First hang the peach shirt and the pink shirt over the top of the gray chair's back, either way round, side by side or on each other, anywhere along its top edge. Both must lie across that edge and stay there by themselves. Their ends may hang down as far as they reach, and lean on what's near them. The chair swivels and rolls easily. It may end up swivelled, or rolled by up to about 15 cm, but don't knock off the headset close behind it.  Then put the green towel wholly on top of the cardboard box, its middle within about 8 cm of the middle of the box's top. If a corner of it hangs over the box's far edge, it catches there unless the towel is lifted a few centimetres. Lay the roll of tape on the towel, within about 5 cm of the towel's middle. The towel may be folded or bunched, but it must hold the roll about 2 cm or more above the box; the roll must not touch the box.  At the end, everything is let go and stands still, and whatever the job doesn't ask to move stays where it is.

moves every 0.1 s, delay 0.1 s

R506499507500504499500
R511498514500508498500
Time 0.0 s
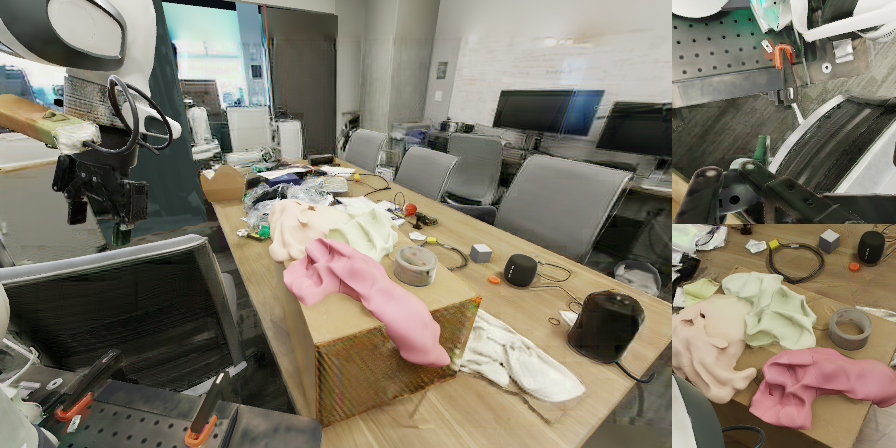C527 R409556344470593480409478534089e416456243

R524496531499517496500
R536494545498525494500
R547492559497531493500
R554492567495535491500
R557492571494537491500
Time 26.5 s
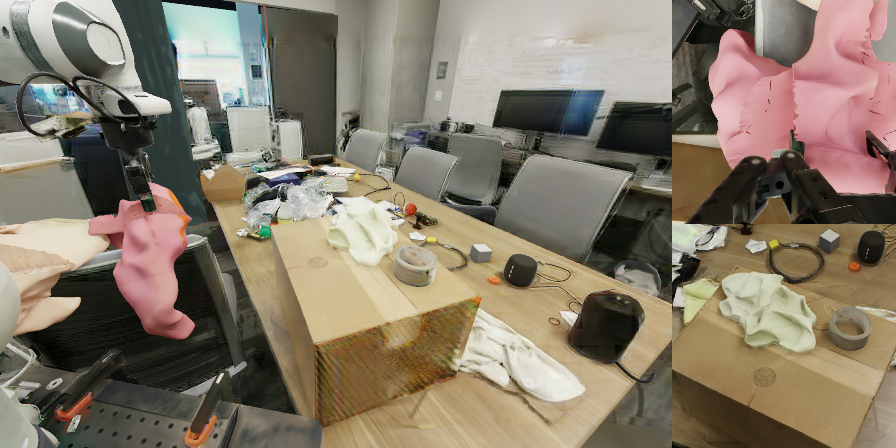C527 R406562384500600500451500587047e418448274

R500521495
R500513498
R499506500
R499501501
R498499502
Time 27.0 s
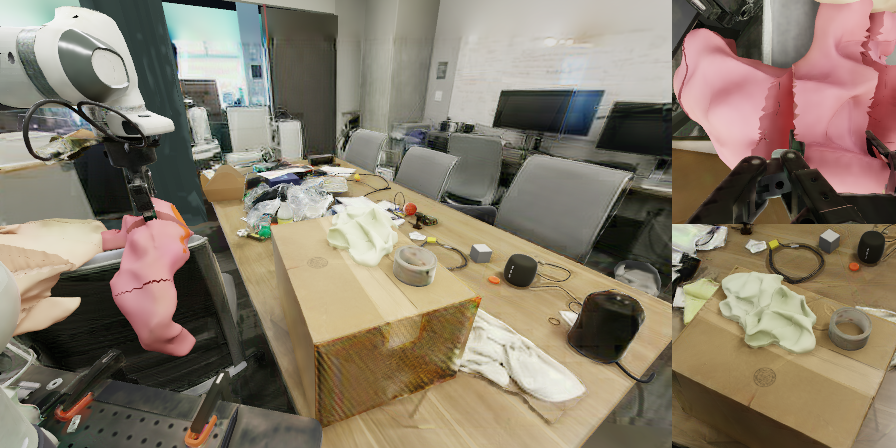C527 R406568382499600500451500587047e418448275

R498499502
R498499502
R498499502
R498499502
R498498502
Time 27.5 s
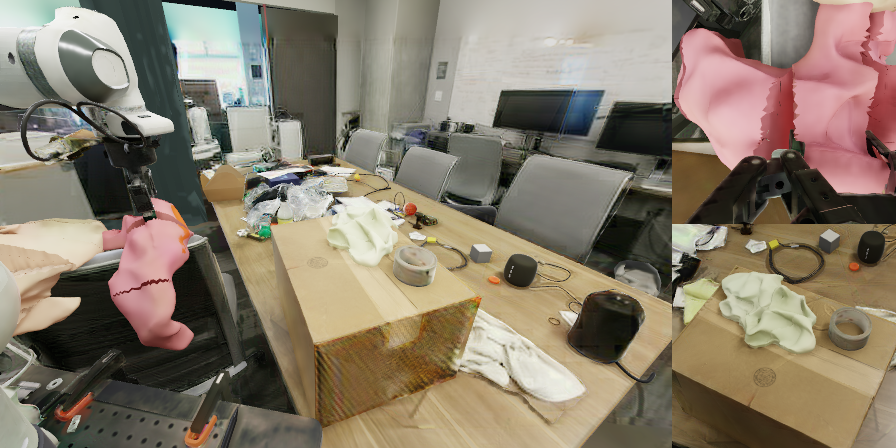C527 R406568382499600500453500588047e418448275

R498498502
R499498502
R500498501
R500498501
hold
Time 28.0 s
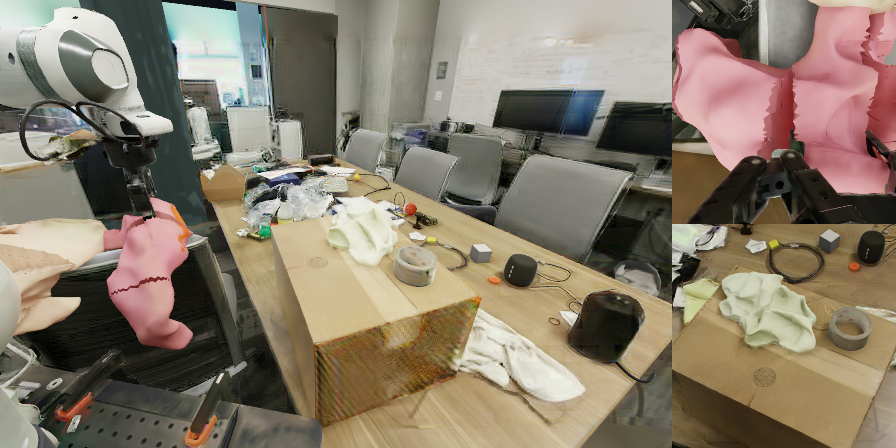C527 R406568382500600500453500588047e418448276

hold
hold
R502500498
R502501498
R502501498
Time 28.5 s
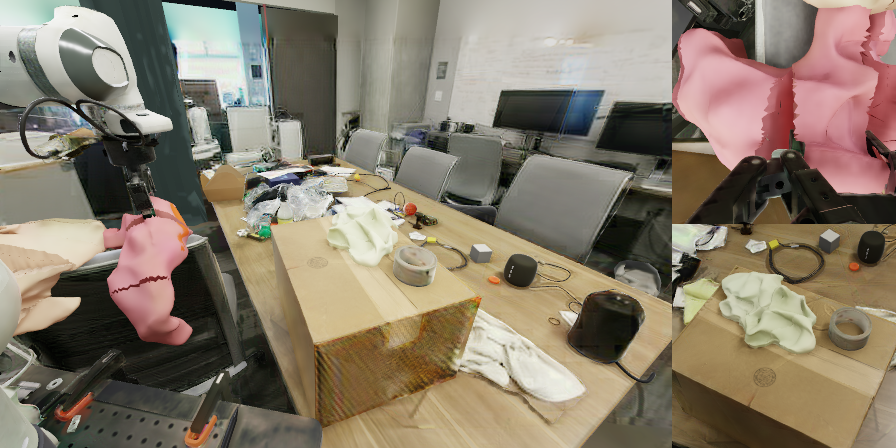C527 R406567383500600500453500588047e418448276

R502501498
R502501498
R502500498500500500540
R501499499500500500540
R501499499500500500540
R500498499500500501535
R501488500501499501526
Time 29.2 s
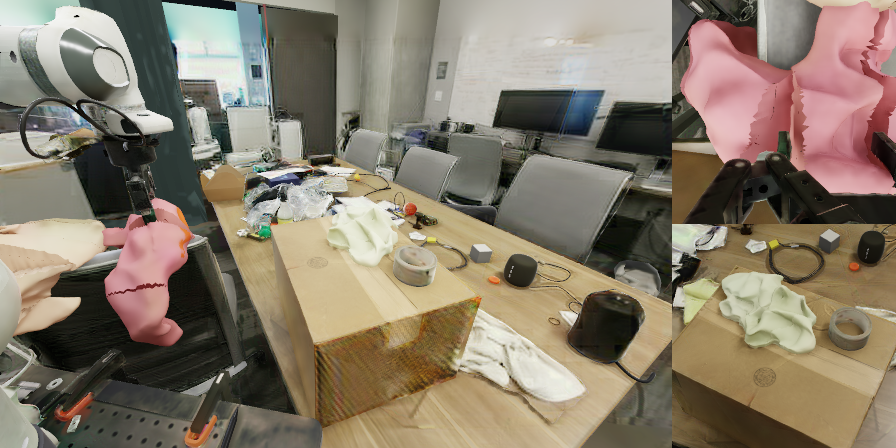C527 R406567382500600499453501588072e418448275

R501478500501499501518
R504456501501499500509
R506437501
R528439509502502501500
R549450515502506501500
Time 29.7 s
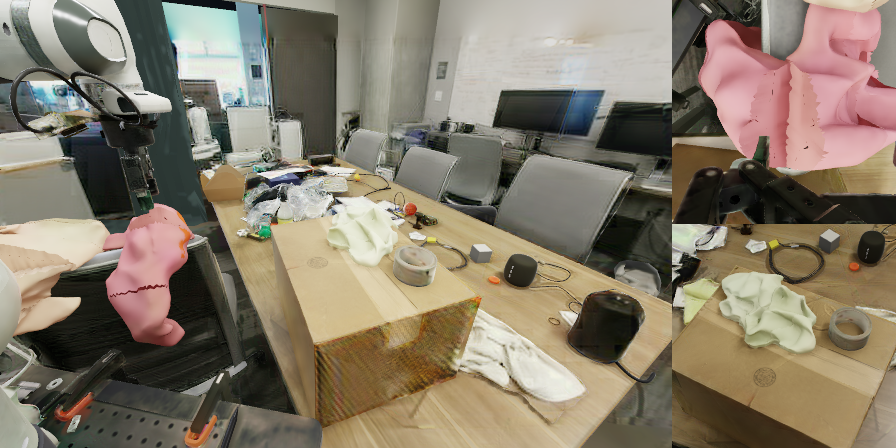C527 R410552384500600499456501590089e419448273

R570473521501509501500
R580491525500510501500
R582503529499510501500
R581508532499510501500
R580508535499510501500
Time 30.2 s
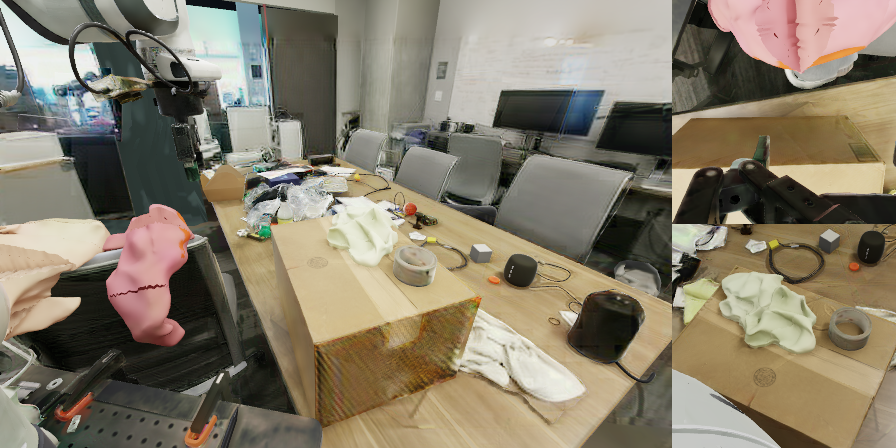C527 R438547390500600500470500595089e421448276

R580508537500510500500
R580507539500510500500
R581506539500510500500
R581506540501510500500
R582506540501510501500
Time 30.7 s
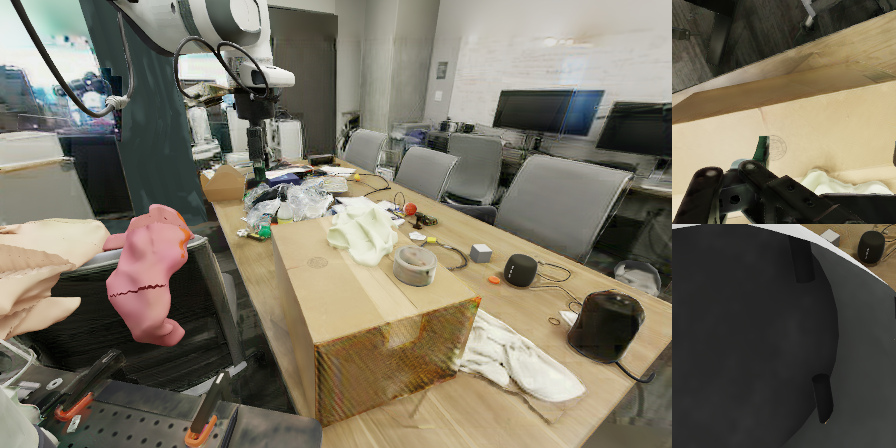C527 R469549400500600499487501599089e428450292

R582507540500510501500
R581509540500510502500
R578515541501510503500
R577520542501510503500
R573526541501510503500
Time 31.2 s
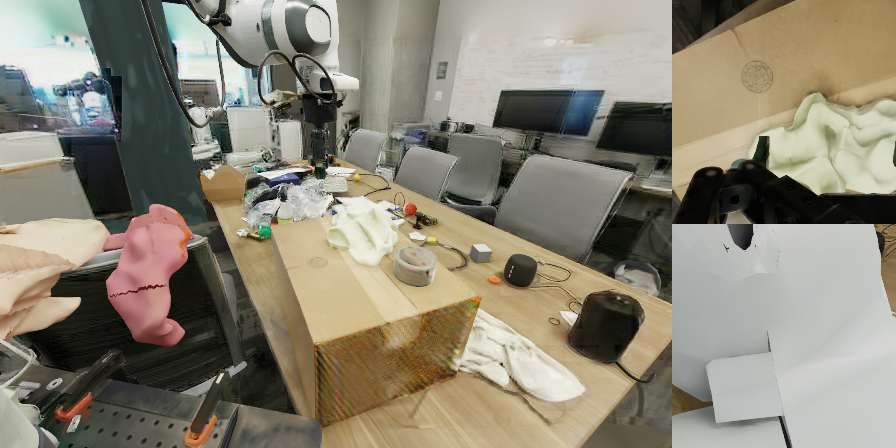C527 R501553410502600499504501600089e438458311

R569530540501510503500
R555527535502507503500
R542522531502505503500
R524512524503502503500
R510503519503501503500
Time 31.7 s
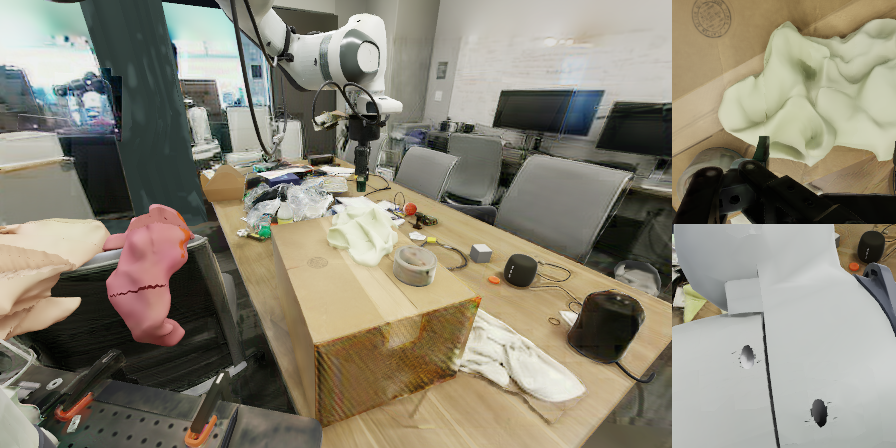C527 R522563418502600497516503599089e448470325

R502497515503500503500
R499495511503499503500
R498495509503499502500
R498497508503499502500
R498499506503499502500
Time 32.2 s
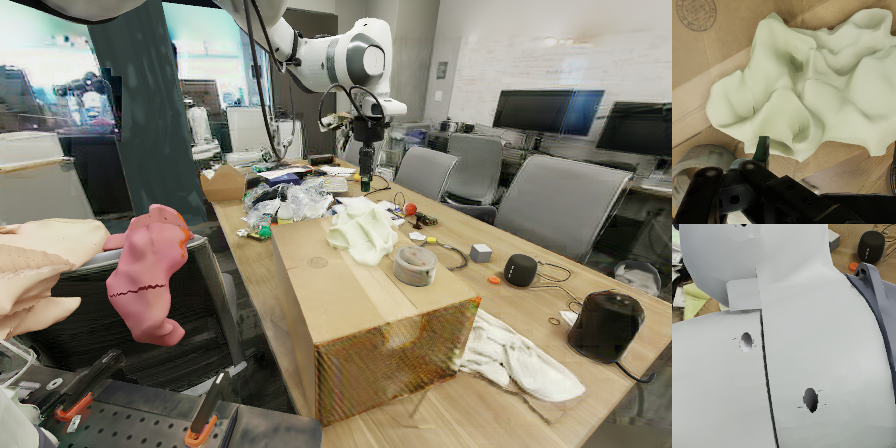C527 R522562421501600498516501599089e450473328

R499500504
R500501502
R501501501
hold
hold
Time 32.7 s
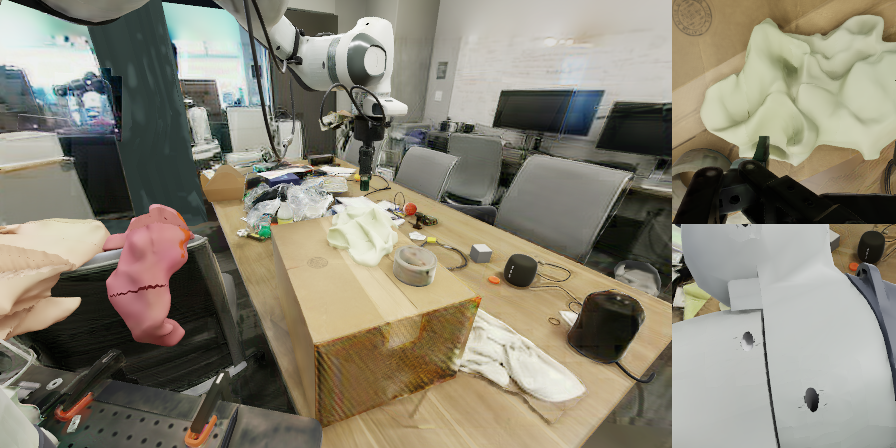C527 R522563421499600500515501599089e450473328

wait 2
R499509501
R497518501
R495535501
R492549501500501499500
R492555499
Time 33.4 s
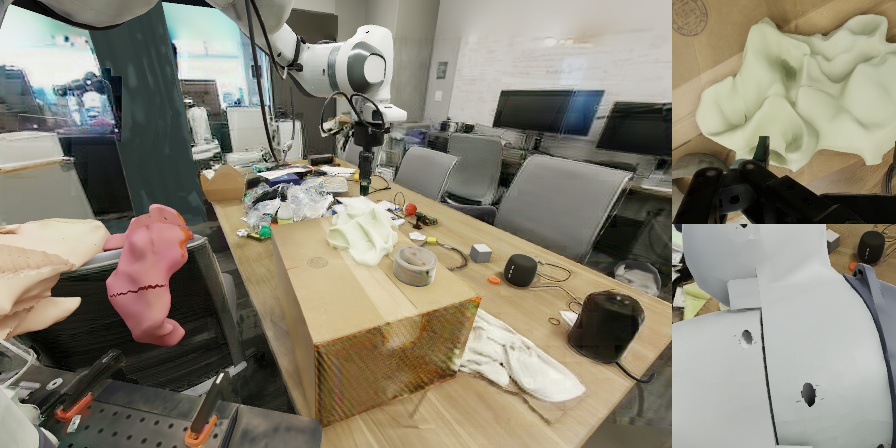C527 R522569422499600499515501599089e450475329

R492555499
R494546499
R495538499
R496528499
R496523499
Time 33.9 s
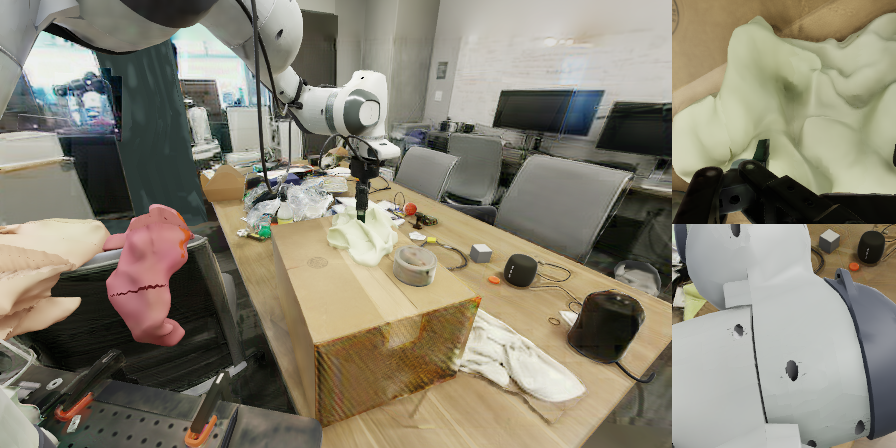C527 R521588422499600498515502599089e452479333

R495514499502501500460
R495508499501501500460
R495503499501501500460
R496501499501501499460
R496500499501501499460
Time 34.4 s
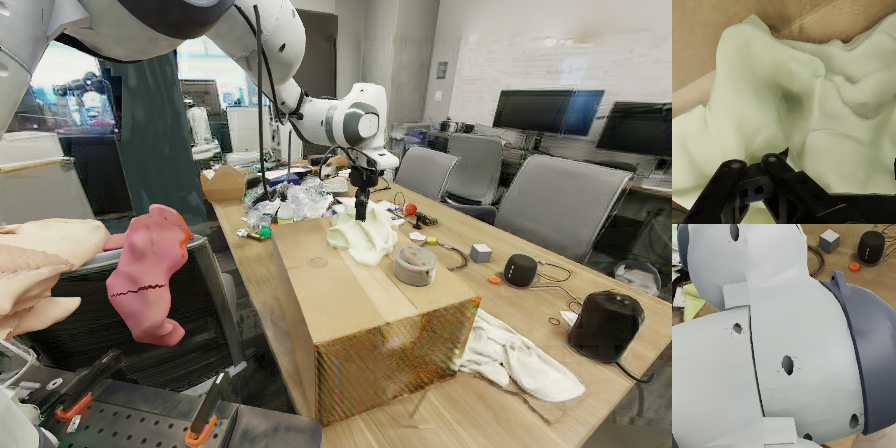C527 R521591422499600499516501599054e452481334

R496500499501501499460
R496500498501501499460
R496500498501501499460
R496500498501501500460
R496500498500501500460
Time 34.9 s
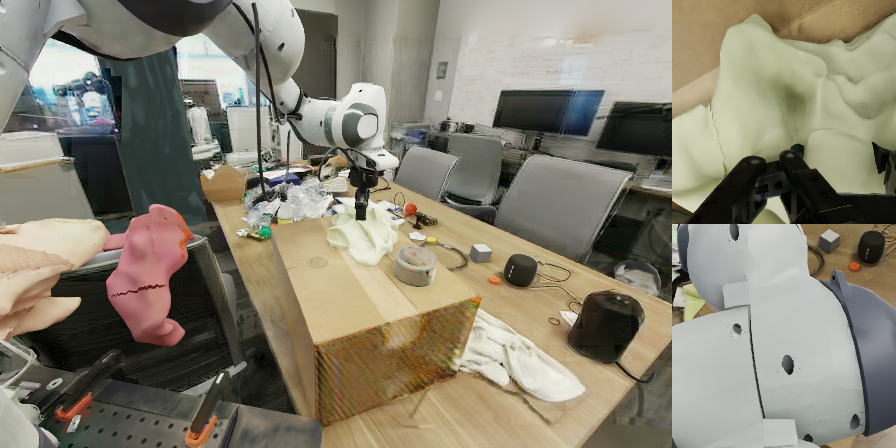C527 R521591422500600500516500599047e452480334

R496500498
R496500498
R497500499
R498501499
hold
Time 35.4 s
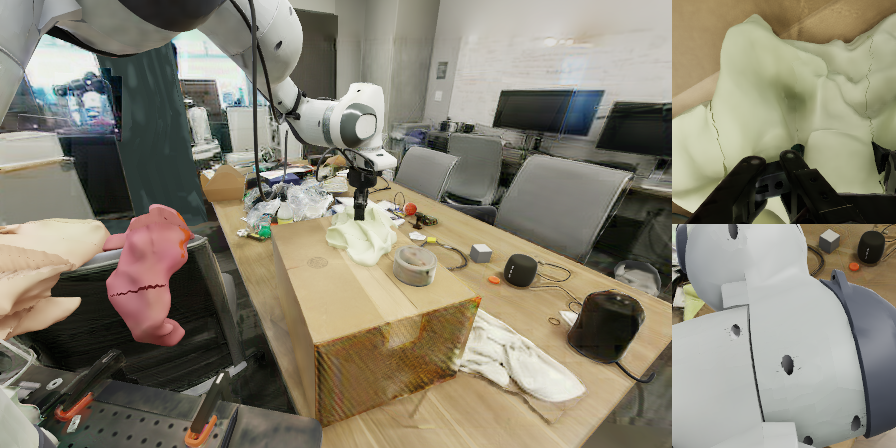C527 R520591422500600500517500599047e451479333

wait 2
R498496499498500495490
R496491499498500490490
R492483499496499482490
R490476499496499475490
R490471499496499471490
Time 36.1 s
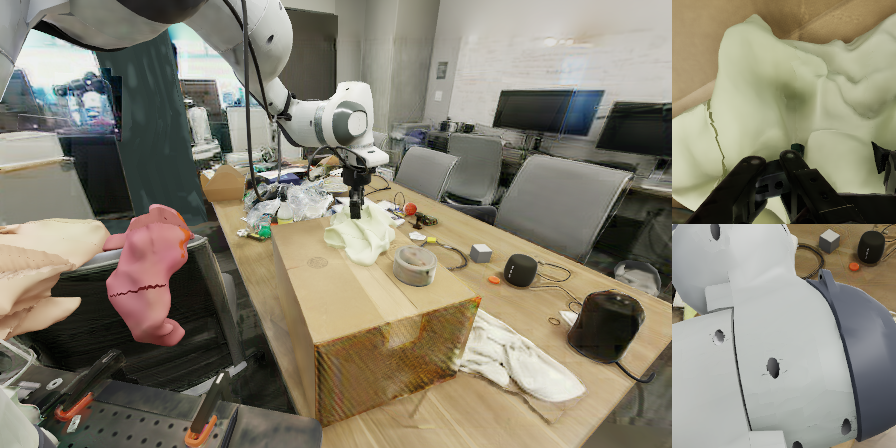C527 R518589422513599497517501599047e446477333

R489468498496499470490
R489472486497499476490
R489477474498499482490
R490485458499499490490
R490490446500498496490
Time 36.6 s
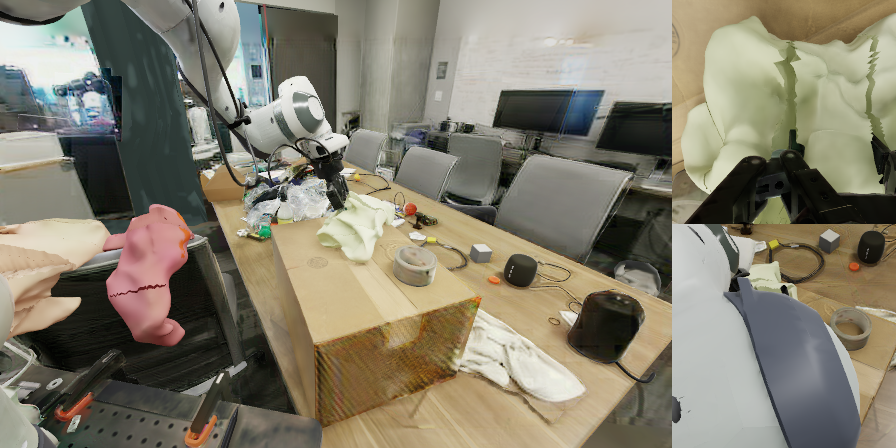C527 R511582419541591491518501598047e433470330

R493495447501498500490
R495498452503498503490
R499500465504499507490
R502502476504498511490
R506503485504498513490
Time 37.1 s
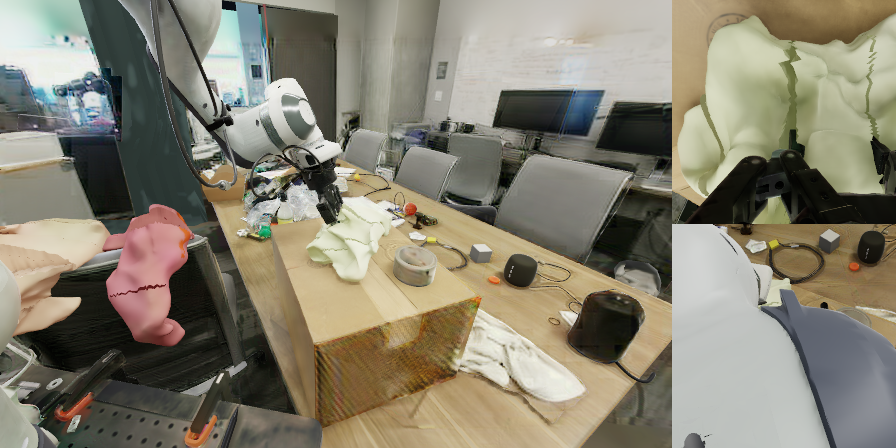C527 R507584402535593491519502598047e432462321

R508505492505497514490
R508502499504497510529
R507499503503497505529
R506496506503497502529
R505495507502497501522
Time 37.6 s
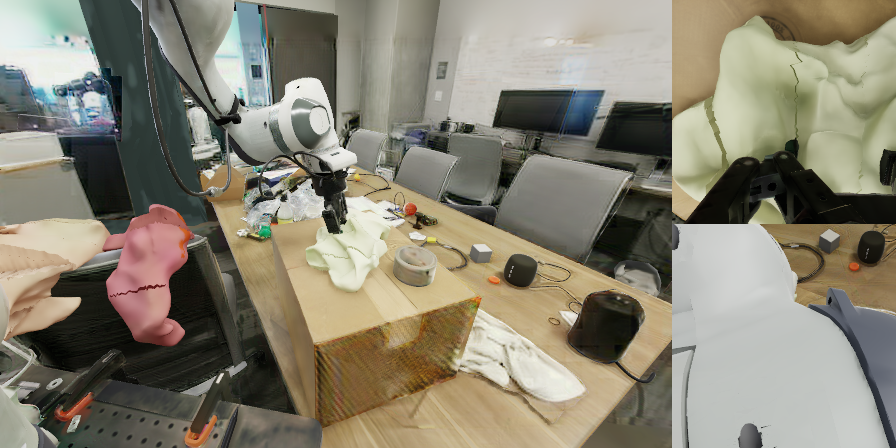C527 R508587398524597493519502598063e435461319

R506495507502497501513
R508494506502497500500
R508494505502498500500
R507495504
R504496503
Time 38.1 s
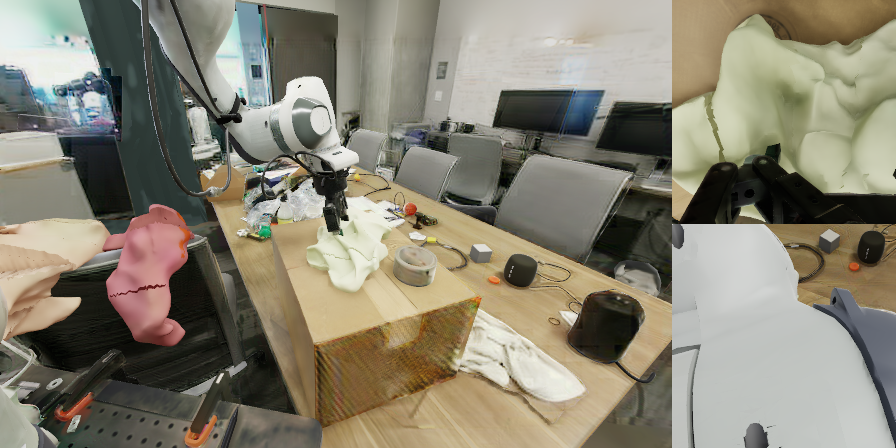C527 R509586399523597495517501599076e435461319

R502498503
R500500502
hold
hold
hold
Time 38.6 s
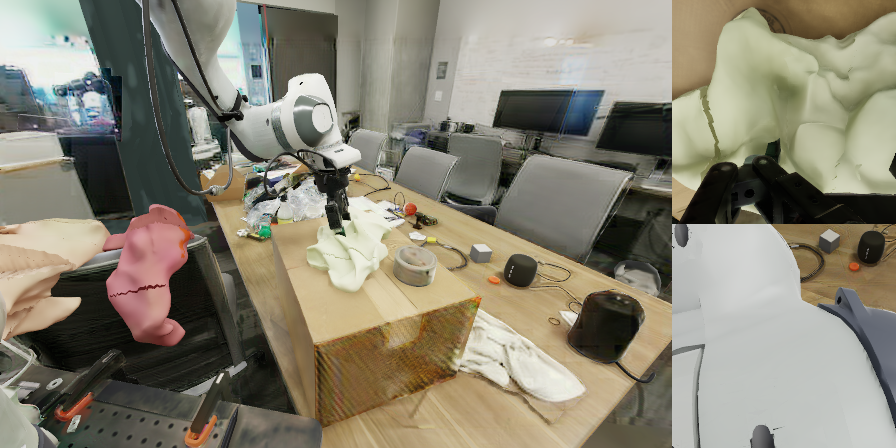C527 R509586400523597496516500599076e436461318

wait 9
R498491500
R496481501
R495459497
R494439492500500501500
R513442473501500505488
R534453454502499509488
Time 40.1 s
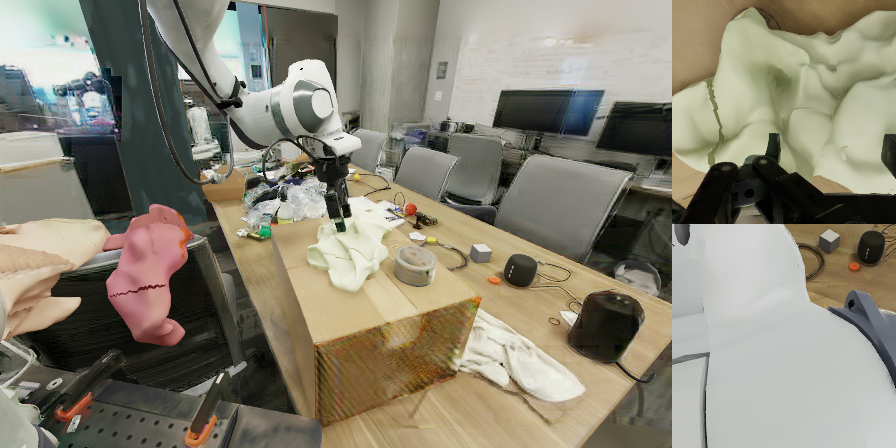C527 R509575400522597496517500599073e436459314

R552472439502499512483
R562485432502499513492
R560493436502499513485
R555494443502498512492
R542495459501498510491
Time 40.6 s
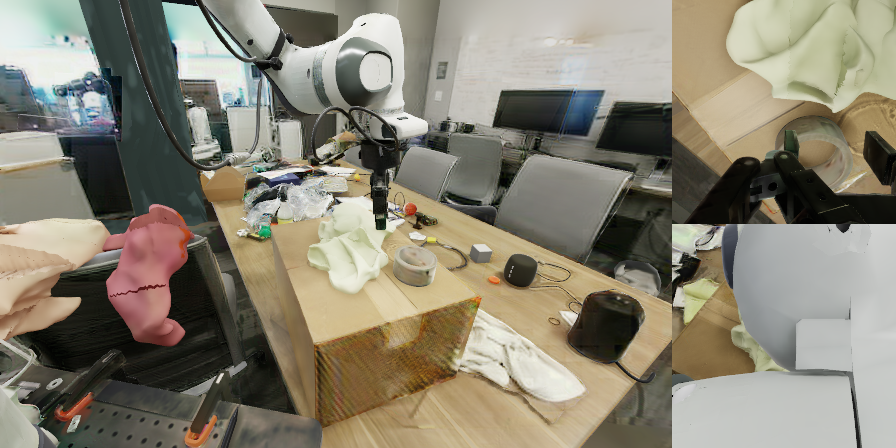C527 R531567377506600500518499598048e441456306

R533497471500498508500
R519499486499498505500
R510501496499498502500
R504501500
hold
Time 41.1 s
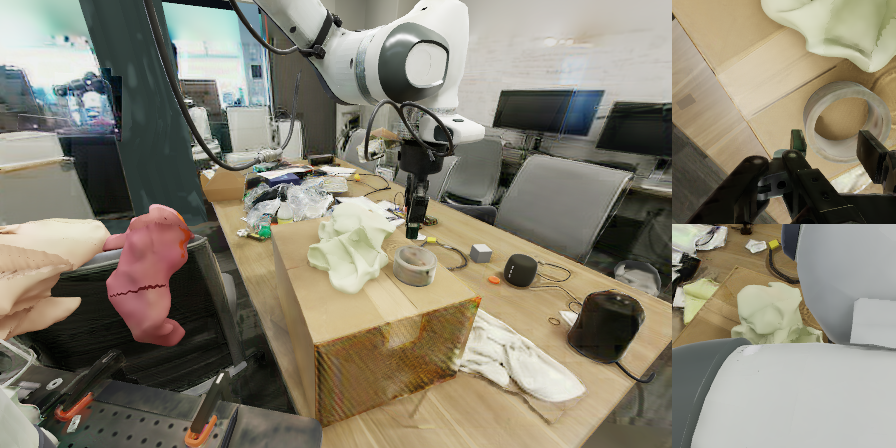C527 R540567370500600501517499599045e445458306

hold
hold
hold
hold
hold
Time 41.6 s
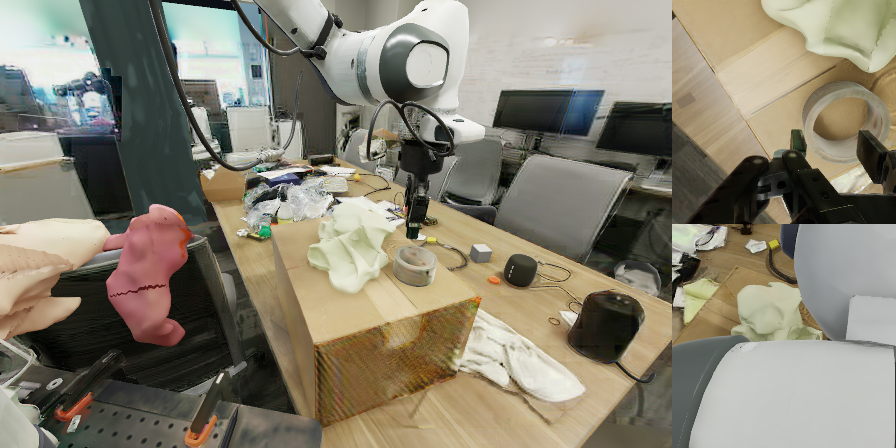C527 R540566370500600500516500599045e446458307

hold
hold
hold
hold
hold
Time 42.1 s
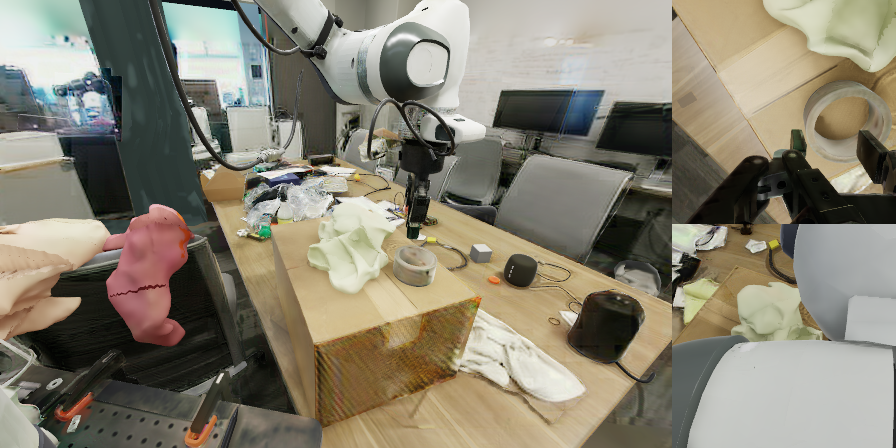C527 R540566370500600500516500599045e446459308

R503508499
R505516499
R511531497
R518543496
R520551497
R518554497
R513547500
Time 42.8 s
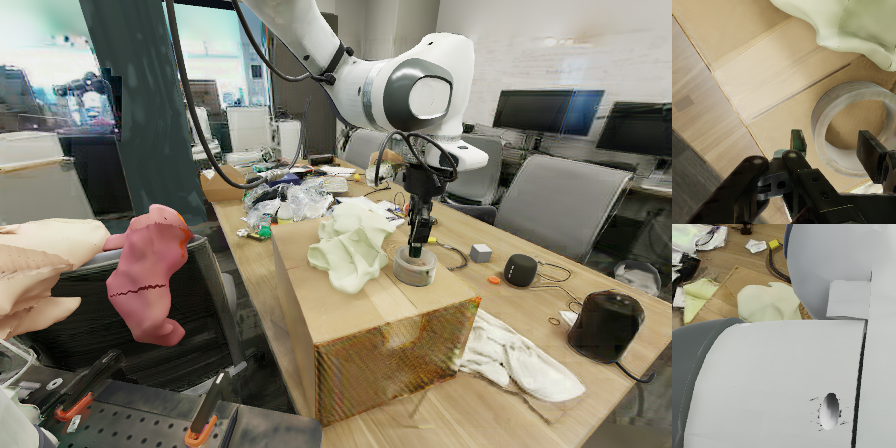C527 R543580367498600499516502599045e449462313

R508540503
R505531504
R504524504
R504515503502500498460
R504508503502500498460
